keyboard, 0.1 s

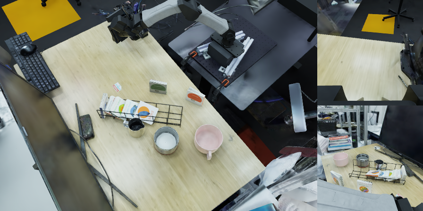R -230 1167 1004, -62 59 52, 68 6 73, 32. Camera 1245, 0 89 45, 100 0 0

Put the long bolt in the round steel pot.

> a1 f1 w9 e1 x1
